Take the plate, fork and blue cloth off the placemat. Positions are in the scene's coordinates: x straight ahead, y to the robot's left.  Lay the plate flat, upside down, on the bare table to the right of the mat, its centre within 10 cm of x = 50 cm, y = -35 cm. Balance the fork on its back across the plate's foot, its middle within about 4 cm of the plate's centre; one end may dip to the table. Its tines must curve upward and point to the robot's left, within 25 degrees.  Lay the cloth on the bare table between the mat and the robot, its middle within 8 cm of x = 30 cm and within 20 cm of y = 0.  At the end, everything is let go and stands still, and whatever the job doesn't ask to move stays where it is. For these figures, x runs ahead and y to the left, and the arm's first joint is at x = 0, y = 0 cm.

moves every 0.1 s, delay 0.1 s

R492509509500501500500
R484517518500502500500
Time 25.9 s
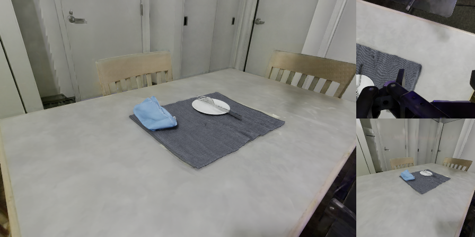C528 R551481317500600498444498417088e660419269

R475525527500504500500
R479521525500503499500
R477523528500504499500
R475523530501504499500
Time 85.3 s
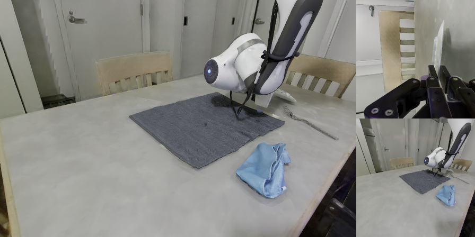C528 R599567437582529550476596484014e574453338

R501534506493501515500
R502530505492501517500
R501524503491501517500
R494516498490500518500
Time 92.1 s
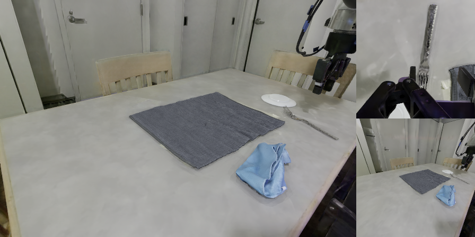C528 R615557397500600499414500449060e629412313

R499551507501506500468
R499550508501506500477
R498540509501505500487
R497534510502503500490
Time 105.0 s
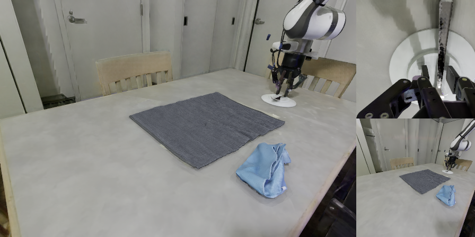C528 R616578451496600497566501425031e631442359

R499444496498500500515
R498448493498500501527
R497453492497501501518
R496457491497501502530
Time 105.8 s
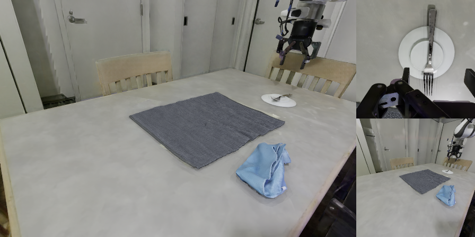C528 R617550452499600499567500425076e631430348

R493501494497501504500
R493502495497501504500
R493501496497501504500
R494500498498501503500
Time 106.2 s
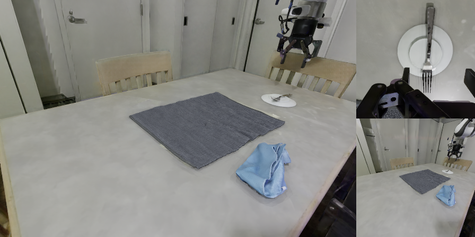C528 R617550451498600498566499425076e631429347

R496500500
R497500502
R499500502
R499500503
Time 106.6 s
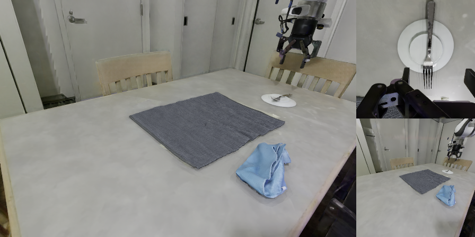C528 R615550450496600496565500424076e631429347

R500500503
R500500503
R500500503
R500501502
R500502502
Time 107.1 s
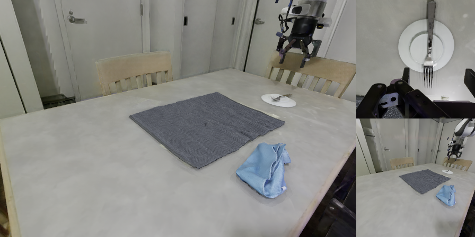C528 R615549450496600497566500425076e631429347

R500502501
R500502501
hold
hold
hold
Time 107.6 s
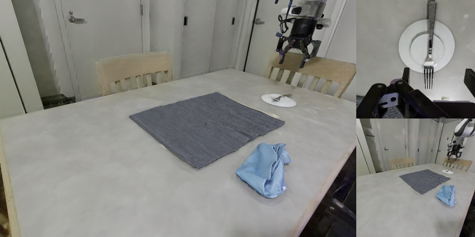C528 R615550451496600496566500425076e631429348

hold
hold
hold
hold
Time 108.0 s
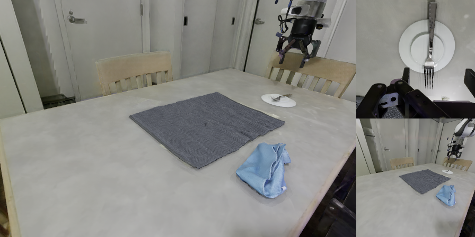C528 R615550451496600496566500425076e631430348

hold
hold
hold
hold
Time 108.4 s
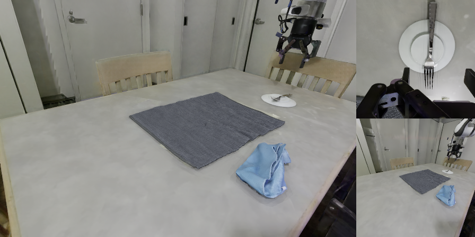C528 R615550451496600496566500425076e631430348

hold
hold
hold
hold
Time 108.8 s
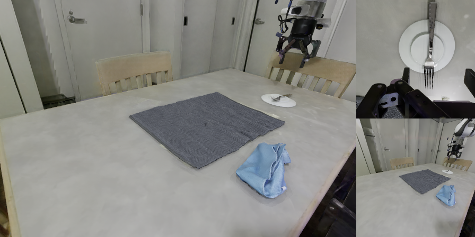C528 R615550451496600496566500425076e631430348

done
